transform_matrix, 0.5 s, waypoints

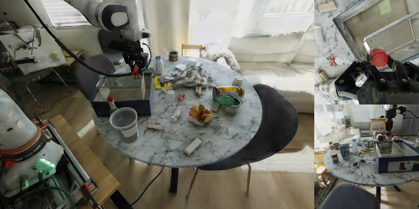R 544 -7 195, -1 3 -100, -21 98 3, 45. Camera 125 -572 576, 52 52 -68, 67 -74 -6
matrix: -0.977 -0.213 -0.013 0.544 -0.213 0.977 0.026 -0.007 0.007 0.028 -1.000 0.195; gripper: 0.045

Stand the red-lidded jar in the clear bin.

matrix: -0.798 -0.602 0.008 0.535 -0.602 0.798 0.000 0.068 -0.007 -0.005 -1.000 0.190; gripper: 0.006
